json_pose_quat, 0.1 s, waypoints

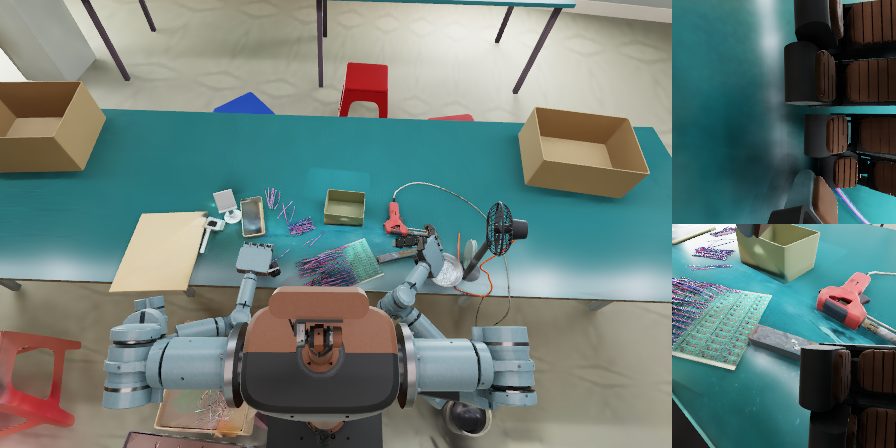R 457 -282 123, 35 72 -60, -44 69 57, 144, tips -79 -43 124, -125 -203 92, -100 -216 86, -14 -82 62, 5 -92 53. L 436 214 1, -2 2 -100, 96 29 -1, 0, tips -71 88 94, -66 99 98, -38 89 79, -12 82 62, 8 92 53. Camera -156 -18 1219, 53 -1 -85, 0 -100 2
{"right": {"position": [0.457, -0.282, 0.123], "rotation": [0.255, -0.144, 0.884, 0.364], "gripper": 0.144, "thumb": [-0.079, -0.043, 0.124], "index": [-0.125, -0.203, 0.092], "middle": [-0.100, -0.216, 0.086], "ring": [-0.014, -0.082, 0.062], "little": [0.005, -0.092, 0.053]}, "left": {"position": [0.436, 0.214, 0.001], "rotation": [0.012, -0.596, -0.803, -0.002], "gripper": 0.000, "thumb": [-0.071, 0.088, 0.094], "index": [-0.066, 0.099, 0.098], "middle": [-0.038, 0.089, 0.079], "ring": [-0.012, 0.082, 0.062], "little": [0.008, 0.092, 0.053]}}

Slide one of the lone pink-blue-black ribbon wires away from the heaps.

{"right": {"position": [0.466, -0.276, 0.124], "rotation": [0.249, -0.151, 0.878, 0.380], "gripper": 0.145, "index": [-0.125, -0.204, 0.091], "middle": [-0.101, -0.217, 0.086], "ring": [-0.014, -0.081, 0.062]}, "left": {"position": [0.425, 0.215, 0.000], "rotation": [0.016, -0.582, -0.813, -0.003], "middle": [-0.038, 0.089, 0.078], "ring": [-0.012, 0.082, 0.061]}}
